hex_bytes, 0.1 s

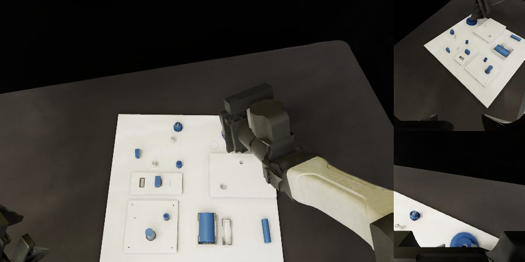R 105 689 360, -34 54 77, 91 -2 42, 44. L -264 575 95, 51 69 52, 71 0 -70, 74. Camera 744, 2 89 46, 100 -3 0

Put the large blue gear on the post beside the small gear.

7E980D82080080080065E800800800800800800000
